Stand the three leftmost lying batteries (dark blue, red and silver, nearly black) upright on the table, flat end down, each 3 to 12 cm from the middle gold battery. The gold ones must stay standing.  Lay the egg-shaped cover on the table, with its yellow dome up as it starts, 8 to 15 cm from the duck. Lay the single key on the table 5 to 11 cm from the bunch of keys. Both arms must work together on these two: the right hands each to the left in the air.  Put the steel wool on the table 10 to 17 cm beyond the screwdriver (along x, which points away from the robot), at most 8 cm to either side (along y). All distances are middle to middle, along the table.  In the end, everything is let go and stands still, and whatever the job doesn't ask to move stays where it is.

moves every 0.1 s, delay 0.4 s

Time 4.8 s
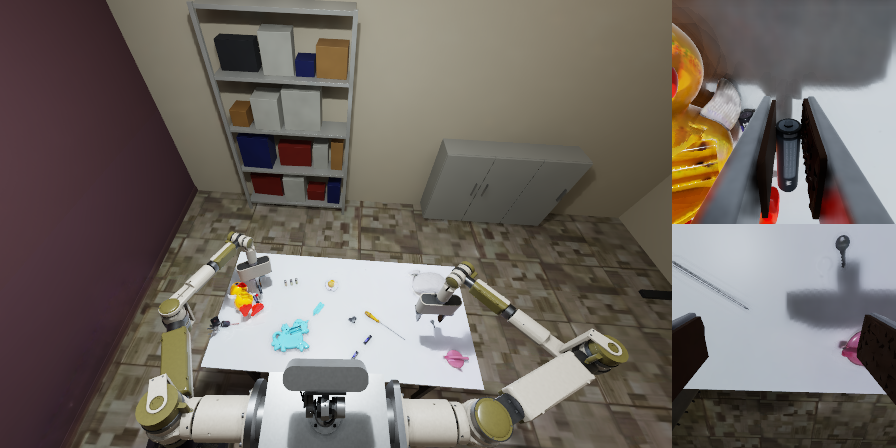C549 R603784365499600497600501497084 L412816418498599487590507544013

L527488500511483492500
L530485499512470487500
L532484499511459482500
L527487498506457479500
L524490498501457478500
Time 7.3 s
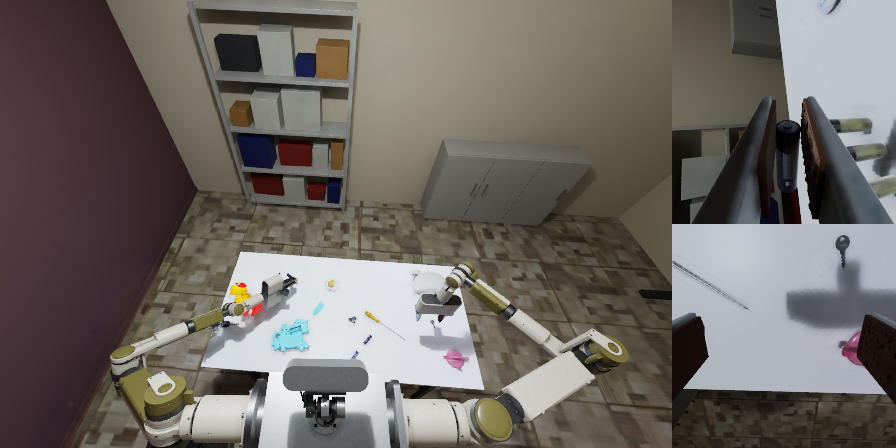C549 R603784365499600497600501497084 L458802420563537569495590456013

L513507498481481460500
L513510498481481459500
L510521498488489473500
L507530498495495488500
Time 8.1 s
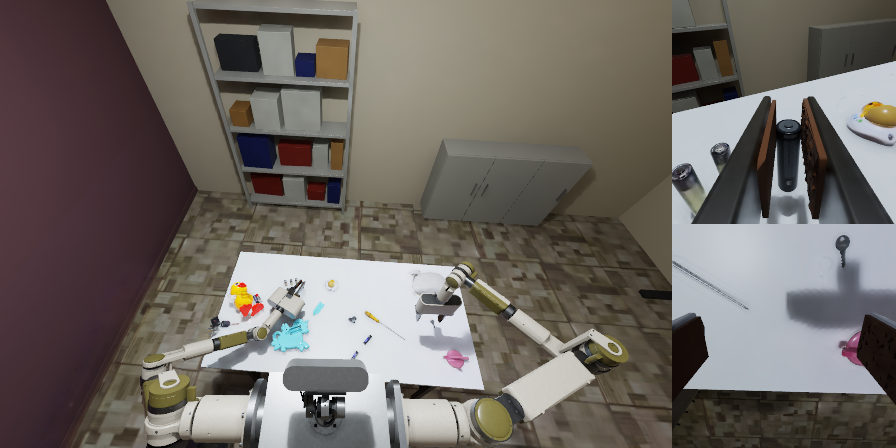C549 R603784365499600497600501497084 L467810420547516587588503452013

L500501500
hold
hold
hold
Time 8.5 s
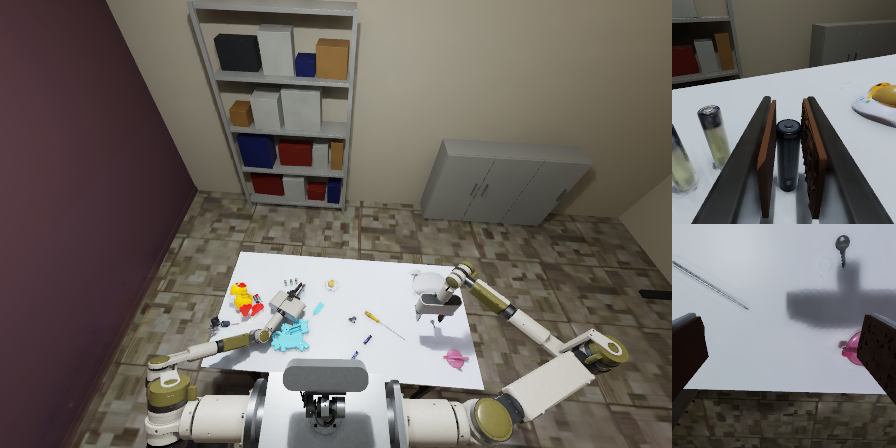C549 R603784365499600497600501497084 L467815419547516587588501453013

L500501500
L500502500
L500502500
L500502500
L500500500
L500500500
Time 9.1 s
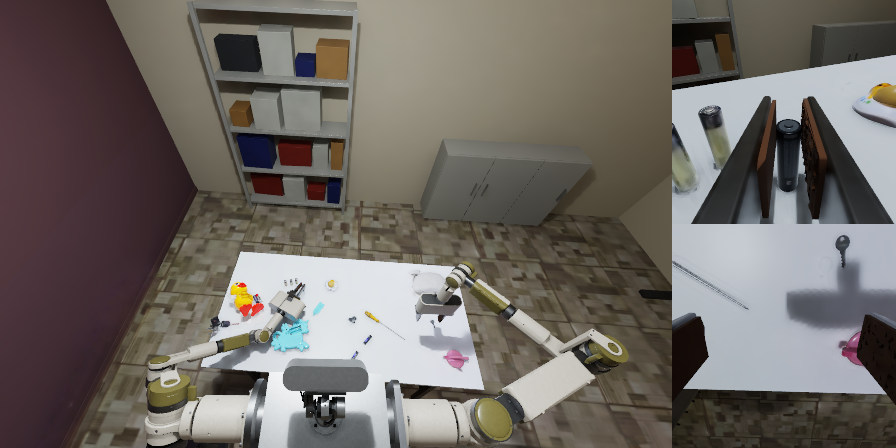C549 R603784365499600497600501497084 L467815420546515587588501453013

L500500500
L499499500
hold
L500500500500500500519
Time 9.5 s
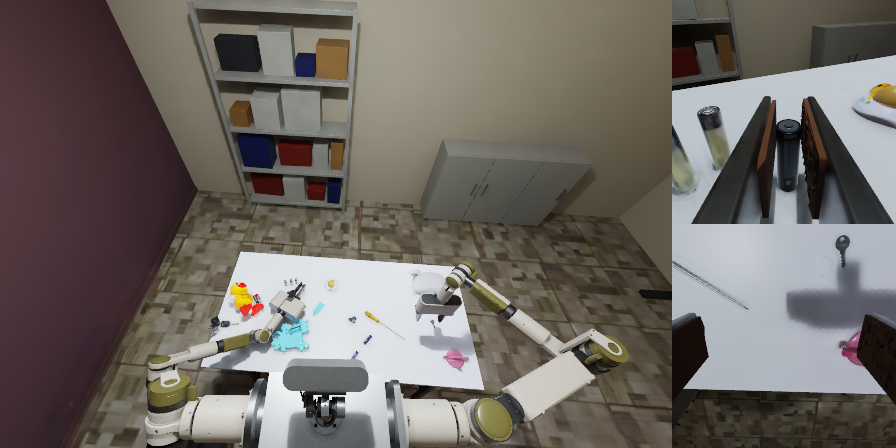C549 R603784365499600497600501497084 L467815420546515587588501453013

L500500499500500500519
L500500499500500500507
hold
hold
hold
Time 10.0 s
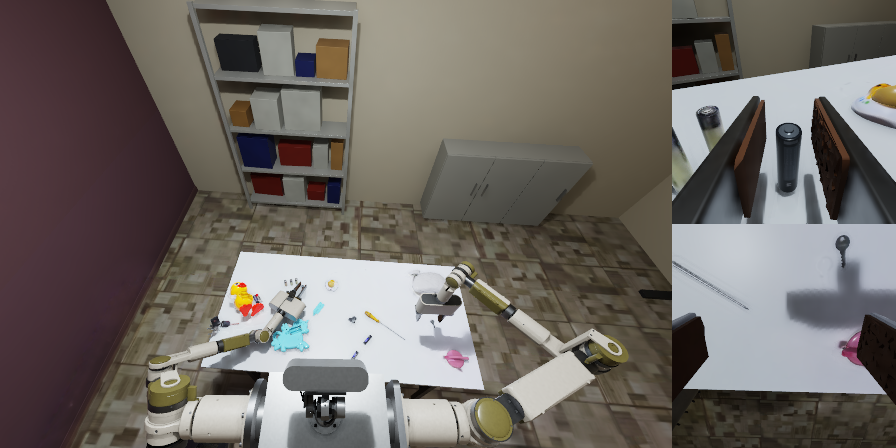C549 R603784365499600497600501497084 L467815419546516587588501453028

L495493491
L490487481
L482475479500499500500
L477465481499497501500
L461482490492489507510
L445503499486482513510
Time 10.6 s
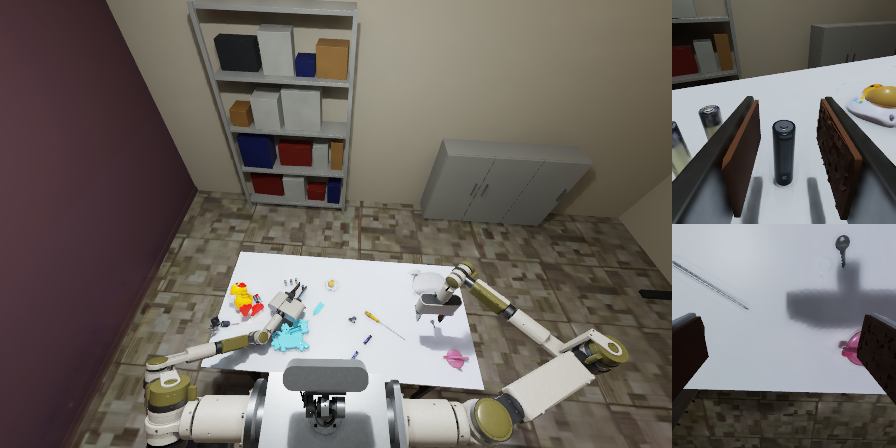C549 R603784365499600497600501497084 L466814416547516587588500452031

L454508498482486518508
L461508499479491521506
L470505499478498522506
L474504500478502523505
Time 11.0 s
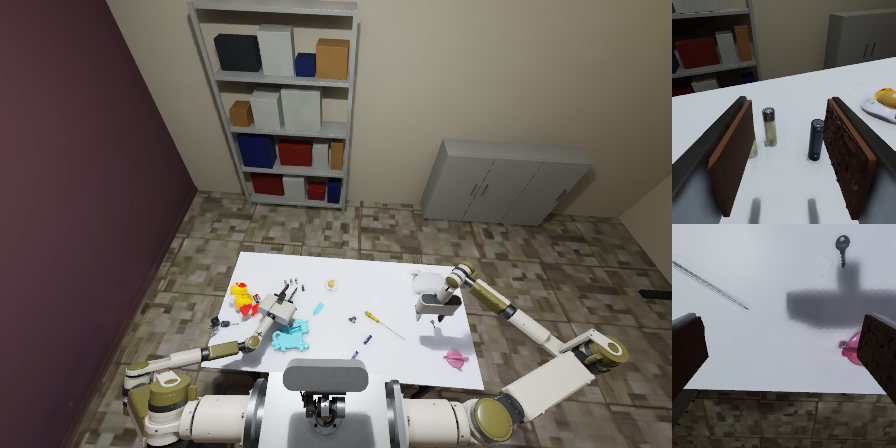C549 R603784365499600497600501497084 L452806411534526590593505463040

L478502501478506522505
L481501501478509521500
L483500501478511518500
L484501501476512517500
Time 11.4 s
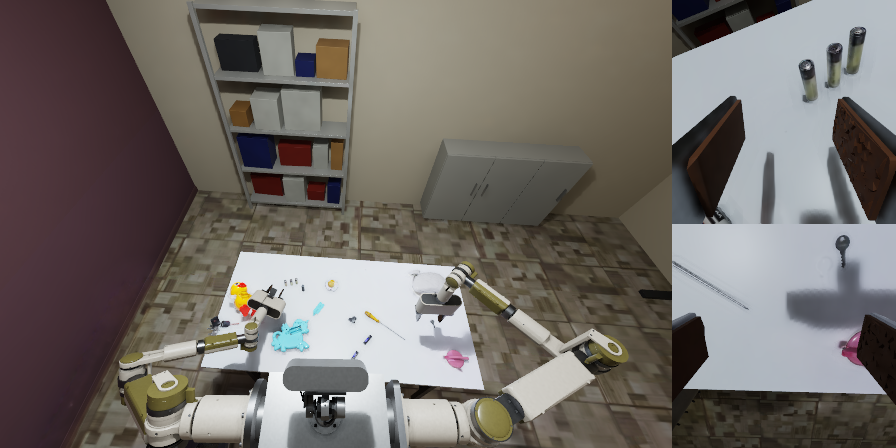C549 R603784365499600497600501497084 L434810410509561579591527468050

L485500501474512514505
L487500501472511510505
L486503501471508504500
L487506499471505500500
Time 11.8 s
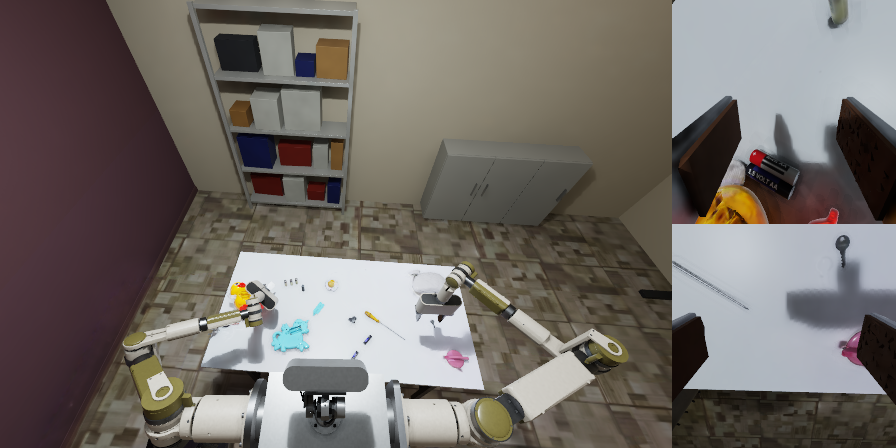C549 R603784365499600497600501497084 L425812410496585552573538444054

L487511498478500499500
L491515497485497498500
L494510498493498499500
L499503499
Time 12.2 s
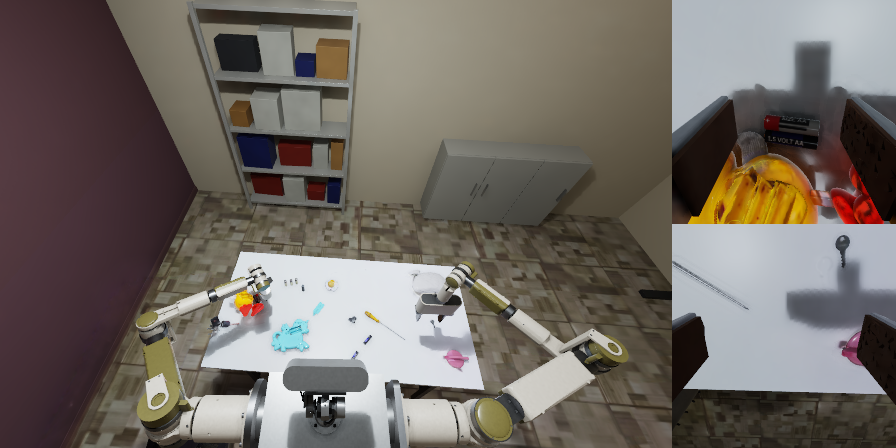C549 R603784365499600497600501497084 L418814408490599512559516421059

hold
hold
hold
L497510496
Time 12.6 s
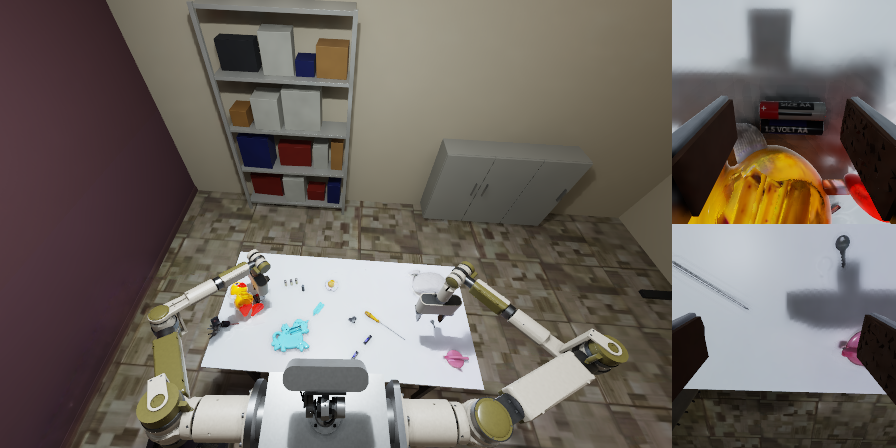C549 R603784365499600497600501497084 L414818408491599494560501420059

L493521492500500499500
L493522492
L493518495
L497509498
L499503499
hold
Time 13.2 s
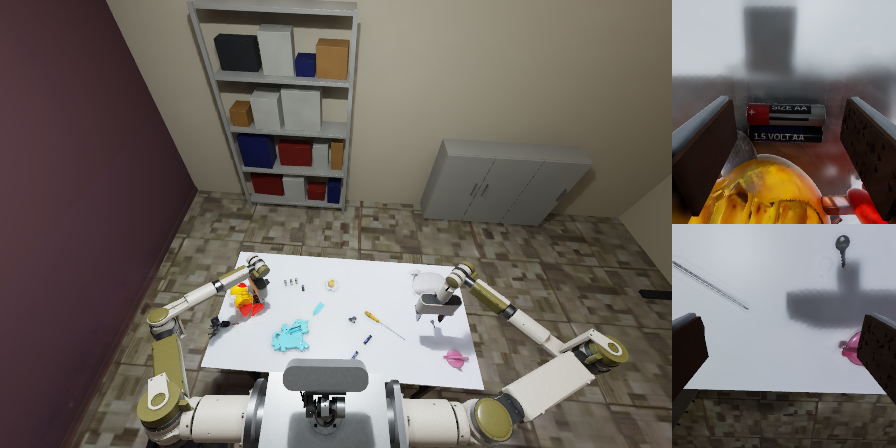C549 R603784365499600497600501497084 L413824406492599494560500420059

hold
L500501500
hold
L500501500
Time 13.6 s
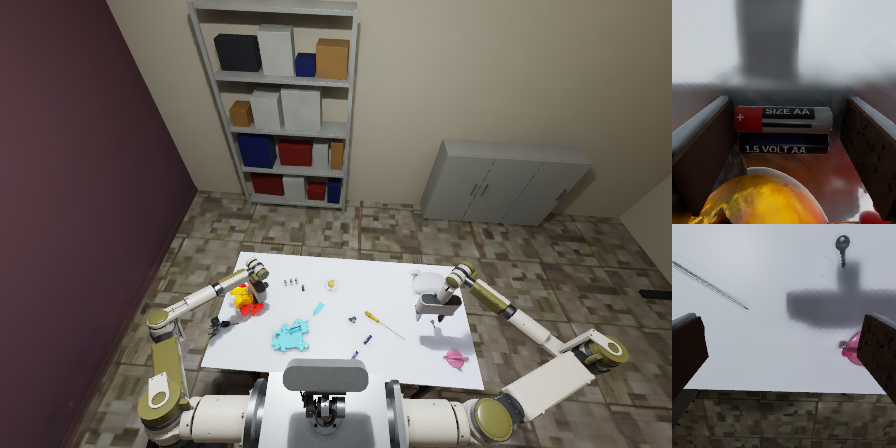C549 R603784365499600497600501497084 L412827405492599494560500420059

L500502500
L500502499
L500502499
hold
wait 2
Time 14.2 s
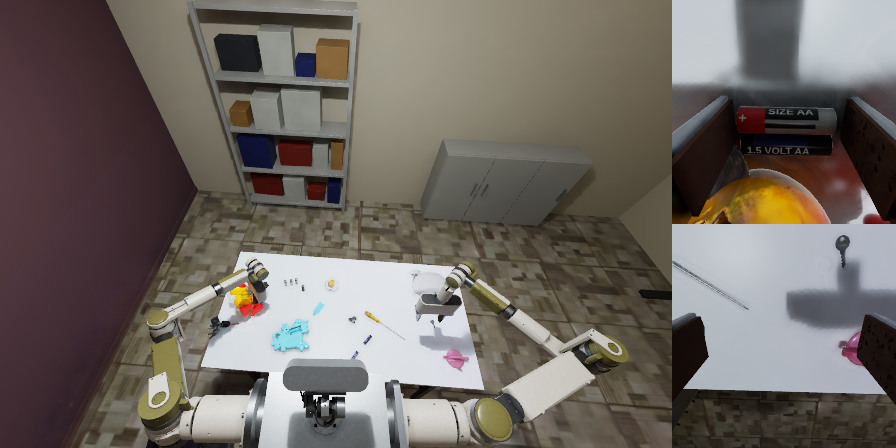C549 R603784365499600497600501497084 L412828405492599494560500420059

L500499500
L500498500
hold
L499499500500500500494
L498499499500500500494
L499500499500500500489
L500500500500500500490
L500500500500500500494
L499499500500500500494
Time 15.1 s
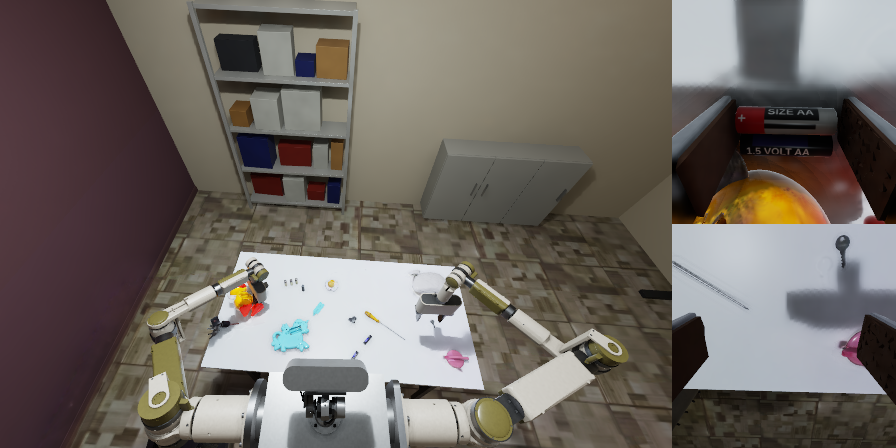C549 R603784365499600497600501497084 L412828405492599494560500420055

L500500500500500500494
L507499505500500500504
L513498510
L518499513
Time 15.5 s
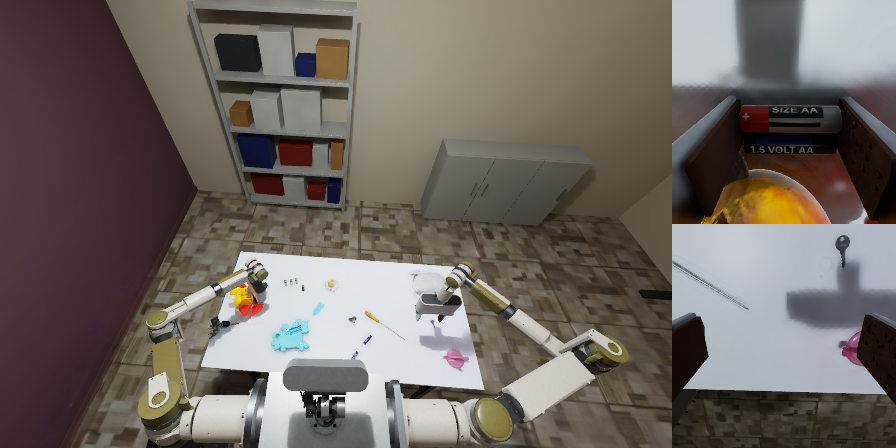C549 R603784365499600497600501497084 L411828404492599494560500420050

L519500513
L517500512
L515501511
L509501506
L503500501
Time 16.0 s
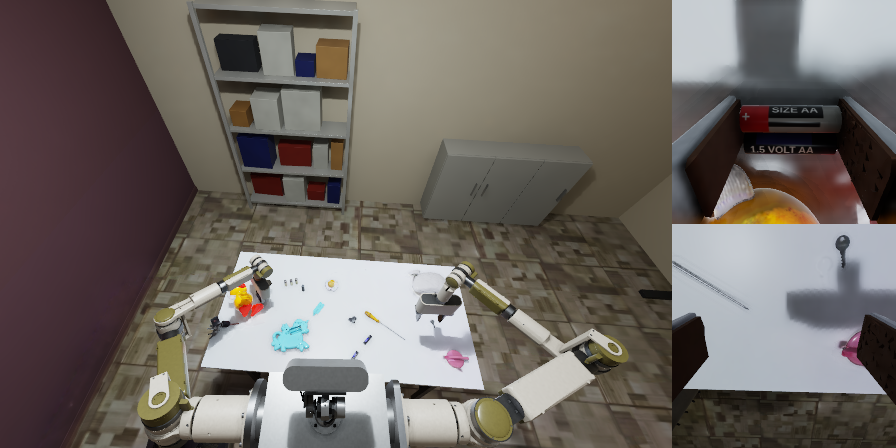C549 R603784365499600497600501497084 L416828408492599493560500420050

hold
hold
L500500500500500500514
L500500500500500500509
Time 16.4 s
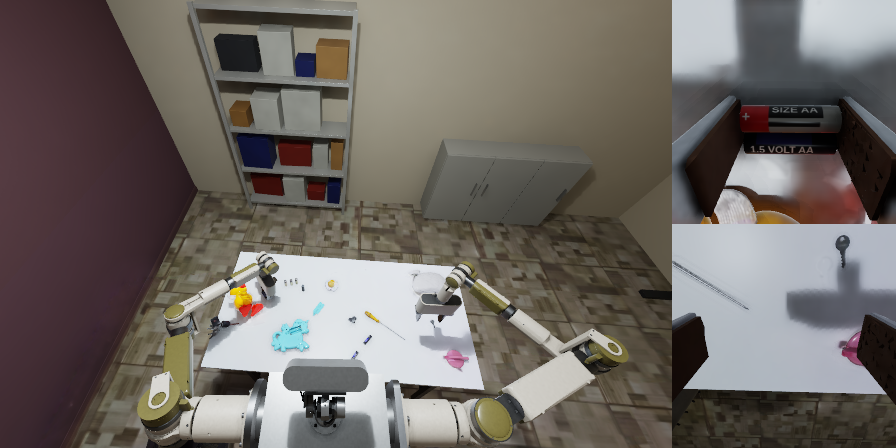C549 R603784365499600497600501497084 L421828412492599494560500420050

hold
hold
hold
hold
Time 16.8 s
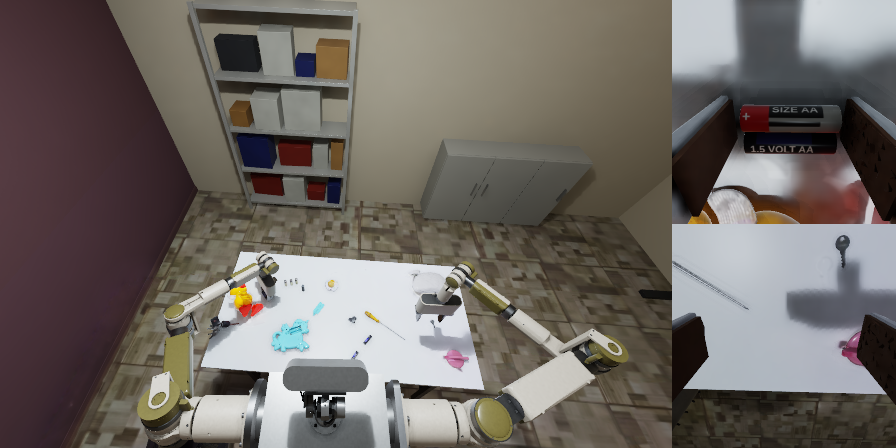C549 R603784365499600497600501497084 L421828412492599494560500420060

L500491500501496500500
L499481501501492500500
L498483503501480499490
L498489504500469499490
L497493504499466500490
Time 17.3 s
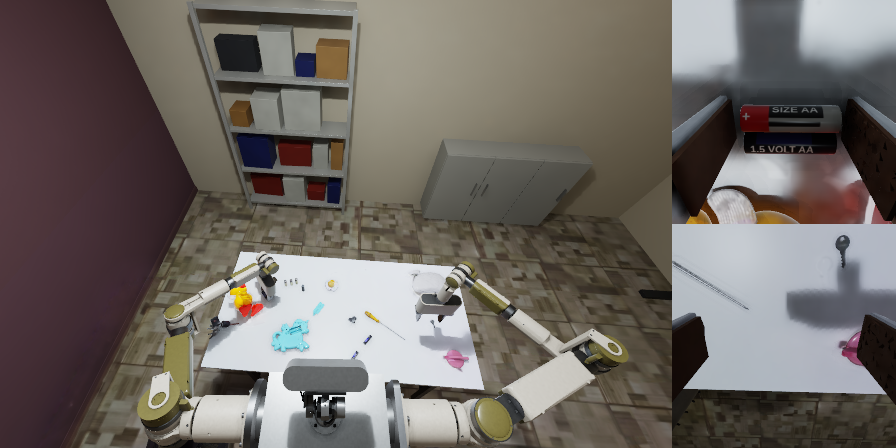C549 R603784365499600497600501497084 L421827412492599494561500421060

L497494505499465500492
L498495504499465500490
L498496504498466500492
L498496504497466500490
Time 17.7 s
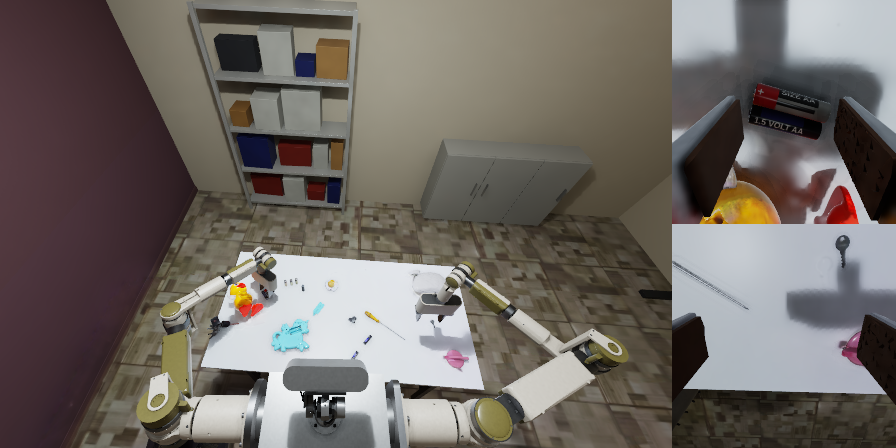C549 R603784365499600497600501497084 L421821413495600492585500447049

L498496504497465501492
L498496504497466501490
L498496504497466501492
L498496503497471501493
